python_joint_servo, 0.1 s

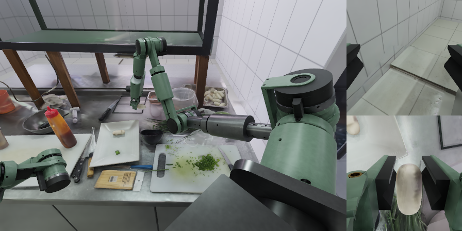R joints 157 -85 -65 -78 -12 120 -50, 752 -364 165, 37 -2 -93, 58 -77 25, 25. L joints -7 93 34 -70 -88 122 -160, 605 341 176, 18 95 -25, 98 -19 0, 74. Torso joints 643. Base. Head -41 37. Camera 87 -37 631, 60 -53 -60, -66 -75 -1
right.servo_j([2.734, -1.484, -1.134, -1.354, -0.209, 2.092, -0.870])
right.gripper.move(0.025)
left.servo_j([-0.129, 1.631, 0.586, -1.230, -1.531, 2.134, -2.795])
left.gripper.move(0.074)
torso.move(0.643)
base.move(0.000, 0.000, 0.000)
head.move(-0.715, 0.652)

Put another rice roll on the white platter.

right.servo_j([2.750, -1.559, -1.265, -1.227, -0.064, 2.013, -0.819])
right.gripper.move(0.024)
left.gripper.move(0.075)
base.move(0.000, 0.000, 0.002)
head.move(-0.714, 0.652)
